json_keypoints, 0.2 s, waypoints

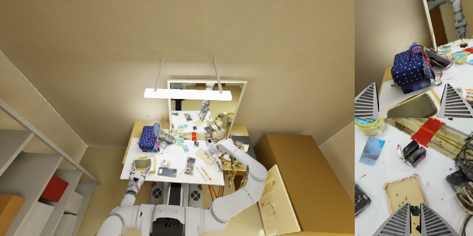R 585 -264 48, 32 22 -92, 57 -82 0, 17. L 370 251 226, 94 -2 -34, -13 -95 -29, 119. Camera -96 -50 1313, 65 4 -76, 5 -100 -1
{"right": {"points": [546.2, -290.0, 158.1, 574.1, -248.4, 47.5, 595.1, -278.7, 47.6]}, "left": {"points": [257.6, 253.7, 267.3, 361.8, 185.4, 206.4, 379.2, 317.1, 246.4]}}

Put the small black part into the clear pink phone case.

{"right": {"points": [547.2, -290.0, 148.5, 576.8, -250.5, 38.0, 594.8, -276.6, 38.0]}}
